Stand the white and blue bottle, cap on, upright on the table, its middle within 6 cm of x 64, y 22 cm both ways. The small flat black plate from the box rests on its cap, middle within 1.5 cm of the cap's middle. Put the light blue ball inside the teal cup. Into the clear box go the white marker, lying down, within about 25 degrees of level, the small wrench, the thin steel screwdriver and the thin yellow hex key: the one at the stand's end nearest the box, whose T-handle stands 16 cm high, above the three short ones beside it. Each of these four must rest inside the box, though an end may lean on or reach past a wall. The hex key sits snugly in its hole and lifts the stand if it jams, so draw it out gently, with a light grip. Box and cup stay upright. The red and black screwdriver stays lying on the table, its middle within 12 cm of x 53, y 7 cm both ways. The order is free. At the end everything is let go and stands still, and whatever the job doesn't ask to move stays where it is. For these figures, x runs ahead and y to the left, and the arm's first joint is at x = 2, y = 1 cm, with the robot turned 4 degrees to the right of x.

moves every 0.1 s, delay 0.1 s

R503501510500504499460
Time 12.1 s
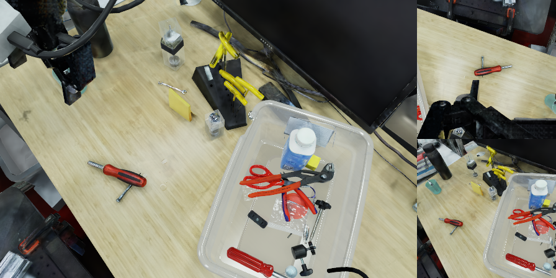C563 R446593318478597486417489555087e387532237

R506502521500508498460
R510506534500513497460
R512509545500516497460
R512510549500517498460
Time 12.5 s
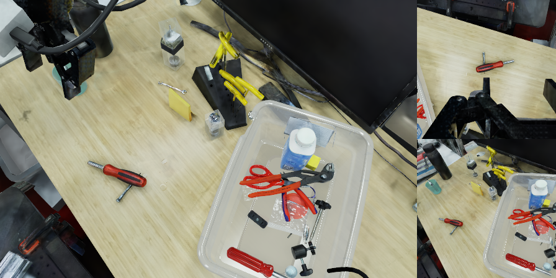C563 R448594323480597488421491560060e389532239

R513514550500518498466
R514517549500518498475
R514520548500518498484
R510513536500514499494
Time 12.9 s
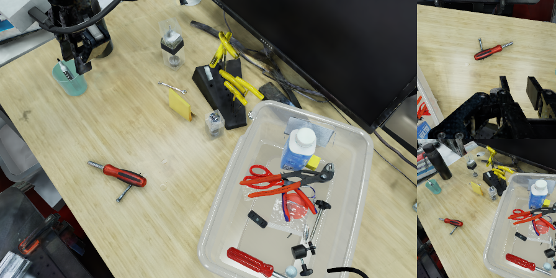C563 R452600335482598490431494572024e394531247

R509516535500515499500
R509518536500517498500
R509521537501518498500
R509526538501518498500
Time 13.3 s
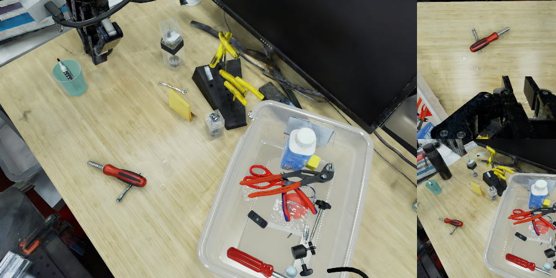C563 R455606344483598492442496581022e399532253

R510530538501519498500
R510532538500519498500
R507523528500514499500
R507524527500514499500
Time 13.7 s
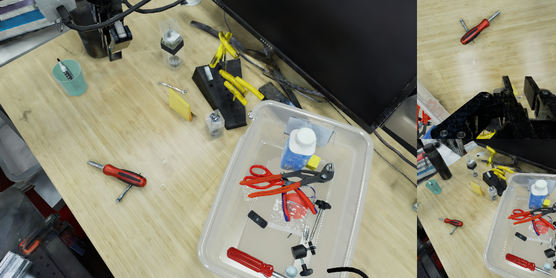C563 R458617355485599495457498590022e403533260

R508525528501515498500
R509530532501516497500
R506523525500512498500
R506527524500512498500
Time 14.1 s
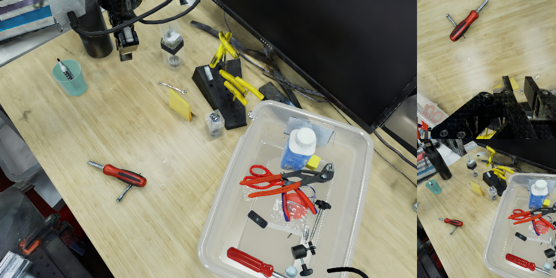C563 R460624361486599497467498595022e406534264

R507529525500513497500
R509534528500515497500
R507526522499511497500
R507529523499511497500
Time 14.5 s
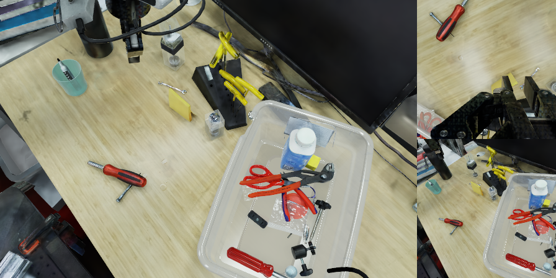C563 R462634367488599499479498598022e410536269

R508530525499513497500
R509534528499515496500
R508526523499512497500
R508529524499513497500
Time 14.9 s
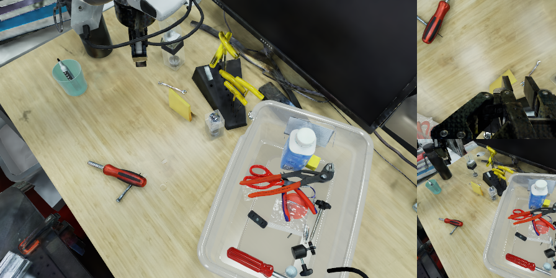C563 R464643372490599500490499599022e414539275

R510530526500514496500
R511534528500517496500
R511539530499519495500
R512541531499520495500
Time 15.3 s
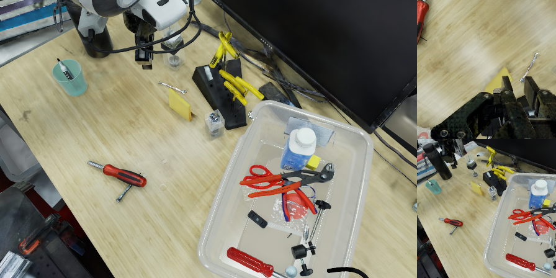C563 R465653378492600501504500600022e417543281

R511536528499518496500
R512536529499517496500
R512533528500515496500
R512531526500513496500
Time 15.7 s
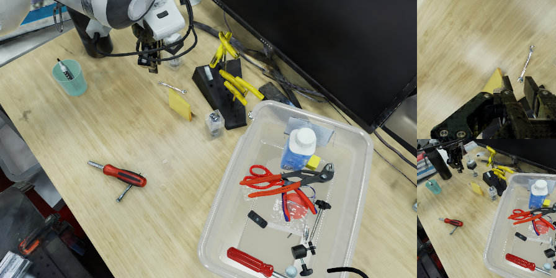C563 R468666386496600501522500597022e421549289

R510523521500509497500
R509519518500508497500
R509515517500508497500
R509513515500508497500
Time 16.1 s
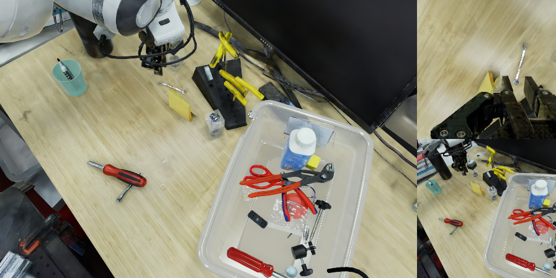C563 R469673390498600501529500596022e423554294

R508512514499507497500
R507511513499506498500
R507509512500506498500
R507508511500506498500
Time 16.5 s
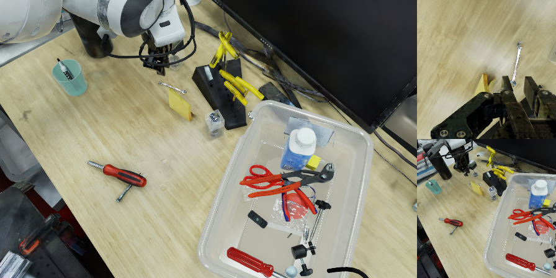C563 R470677393499600500534500594022e424557297

R507508510500506497500
R506508510500507497500
R505506509500506498500
R504504507500504498500
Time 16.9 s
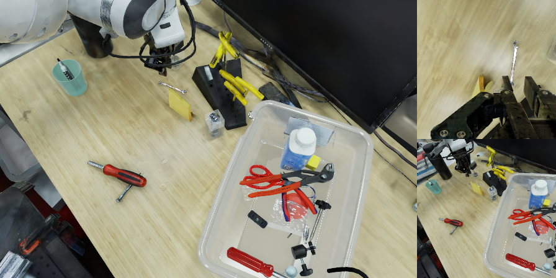C563 R471679395500600500539500592022e424559299

R505501506500503498500
R505500505
R505499505
R504499504
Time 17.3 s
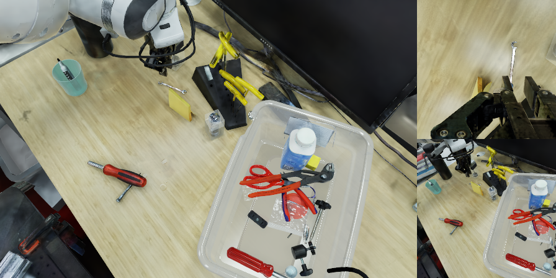C563 R471680395500600500541500591022e424560300

R503500504
R502500502
hold
hold
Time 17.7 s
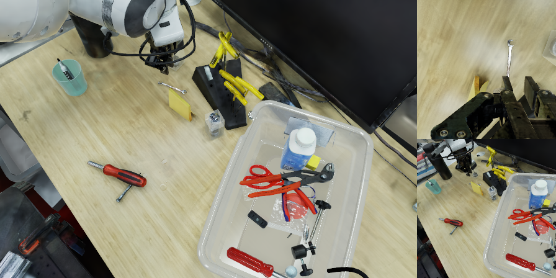C563 R472680396501600500542499591022e424560300

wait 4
R499503500501500502500
R498506501501500504500
R497508502502500505500
R497510503503500507500
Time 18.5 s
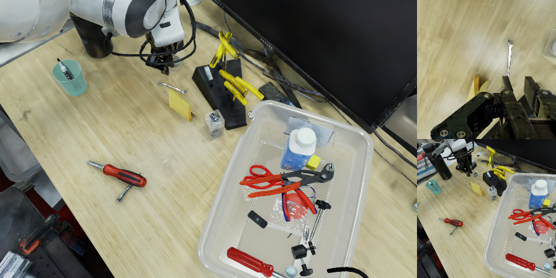C563 R472680396501600500542499591022e424560301

R496510504504499508500
R496509506504498508500
R496509506504498508500
R495509507505498509500
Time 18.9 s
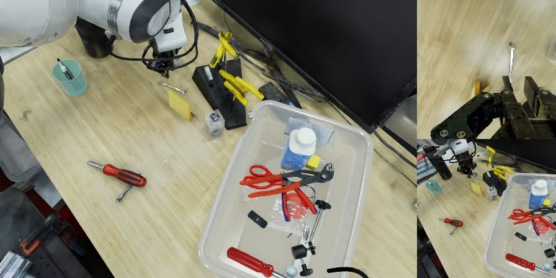C563 R472683396497600501544500590022e426562301

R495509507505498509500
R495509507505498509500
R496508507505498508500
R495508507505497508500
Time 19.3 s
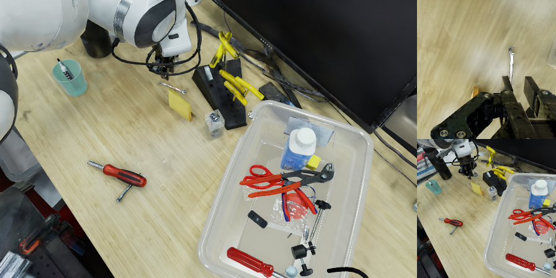C563 R472686397492600503544501590022e428564301

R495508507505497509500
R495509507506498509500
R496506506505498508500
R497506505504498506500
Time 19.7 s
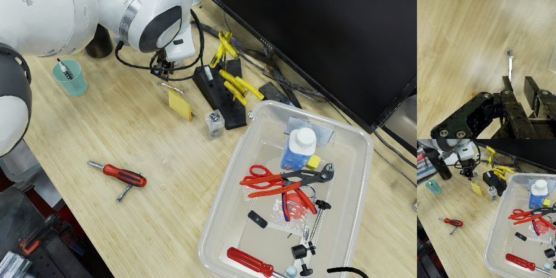C563 R471689397487599506544501590022e430566302

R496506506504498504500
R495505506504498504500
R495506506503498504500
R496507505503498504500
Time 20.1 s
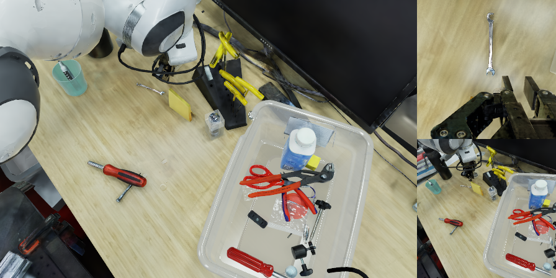C563 R471691397485599506544501590022e432567302

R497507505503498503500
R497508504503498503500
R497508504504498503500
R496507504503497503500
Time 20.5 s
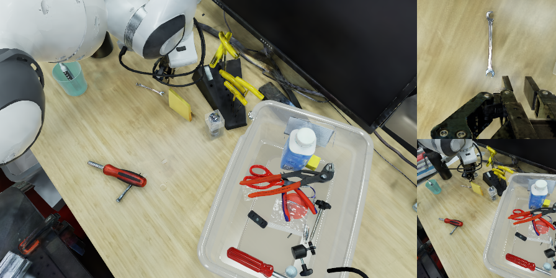C563 R471693398485599506544501590022e432569303

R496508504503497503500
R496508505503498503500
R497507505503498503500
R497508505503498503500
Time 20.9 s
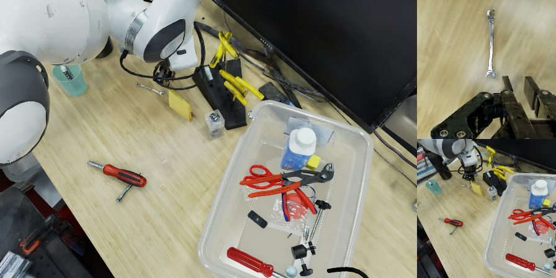C563 R471696397485599506544501590022e433570304

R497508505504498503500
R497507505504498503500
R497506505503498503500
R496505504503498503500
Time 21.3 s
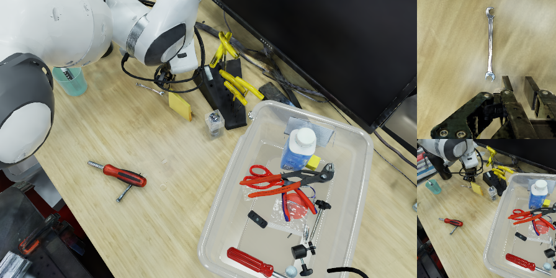C563 R471699398485599506544501590022e433571304

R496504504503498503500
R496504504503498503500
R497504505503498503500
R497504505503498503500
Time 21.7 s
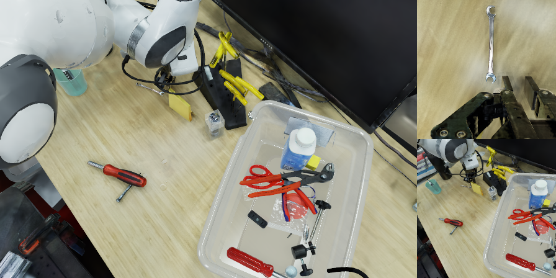C563 R471700397485599506544501590022e433572305

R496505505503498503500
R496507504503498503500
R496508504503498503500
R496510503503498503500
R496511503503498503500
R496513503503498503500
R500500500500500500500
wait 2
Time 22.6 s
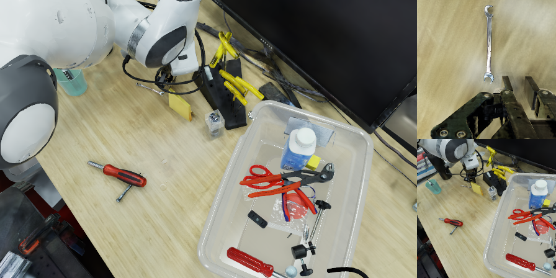C563 R471700398485599506543501590022e433573305

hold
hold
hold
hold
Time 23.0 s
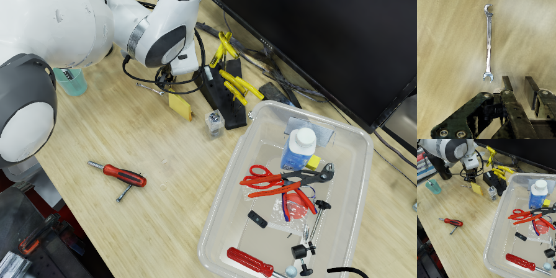C563 R471700398485599506543501590022e433572305

R499489499500500501506
R499478499500500501506
R497460492
R495444484
R487431475499500500500
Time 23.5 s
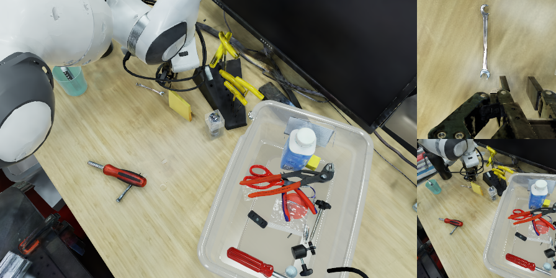C563 R472696399486599507544500590028e432570304

R479424467
R464446469497499495500
R455469474495499491500
R454490479494499489500
